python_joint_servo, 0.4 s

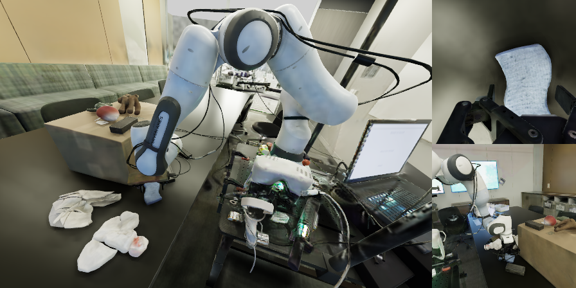R joints 32 54 -8 -110 23 162 61, 529 215 22, -2 2 -100, 83 55 0, 87. Camera 193 565 595, 17 -83 -53, -95 -29 15
arm.servo_j([0.559, 0.937, -0.144, -1.919, 0.407, 2.828, 1.067])
arm.gripper.move(0.087)

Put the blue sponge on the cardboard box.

arm.servo_j([0.550, 0.968, -0.139, -1.885, 0.410, 2.828, 1.075])
arm.gripper.move(0.088)
